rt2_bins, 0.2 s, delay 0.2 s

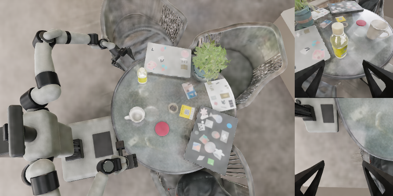R 303 -176 167, -2 0 -100, 100 2 -2, 89. L 415 386 149, 53 -65 -54, -77 -64 2, 89. Camera 426 -166 1404, 5 25 -97, 98 -19 0

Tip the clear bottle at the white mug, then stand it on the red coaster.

0 128 128 128 128 128 128 3 128 127 127 128 128 128 3
